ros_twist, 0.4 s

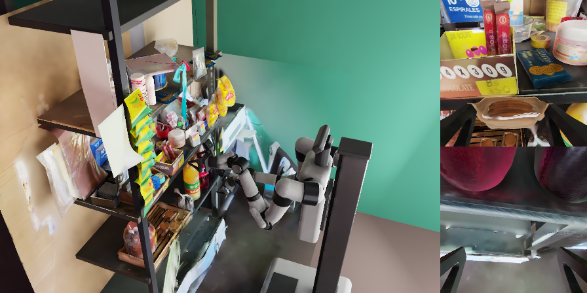R 597 -264 -386, 75 -10 -65, 3 -98 19, 89. L 601 74 38, 99 -5 -16, -6 -100 -4, 65. Base. Camera -100 1504 1197, 30 -77 -56, -93 -37 0

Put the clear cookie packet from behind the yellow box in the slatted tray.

right_twist: {linear: {x: 0.000, y: 0.000, z: 0.000}, angular: {x: 0.00, y: 0.00, z: 0.00}}
right_gripper: {position: 0.090}
left_twist: {linear: {x: 0.060, y: 0.037, z: -0.285}, angular: {x: 0.13, y: 0.15, z: -0.06}}
left_gripper: {position: 0.062}
cmd_vel: {linear: {x: 0.000, y: 0.000}, angular: {z: 0.000}}
